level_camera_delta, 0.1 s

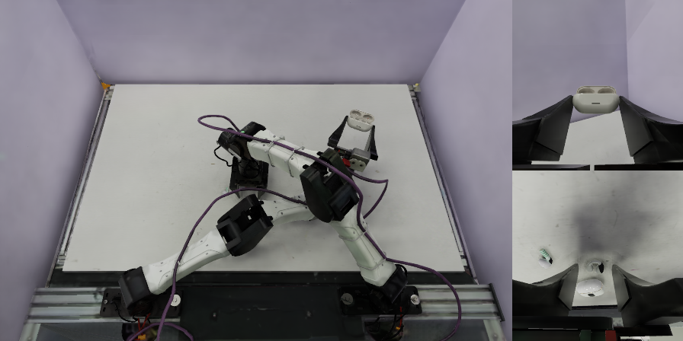R -28 929 478, 2 100 6, 100 -1 -8, 51. L 266 720 572, 32 -65 69, 93 8 -35, 68. Camera 949, -1 86 52, 100 1 0

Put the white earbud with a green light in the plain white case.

R501504497499499499501 L500500500500500500459
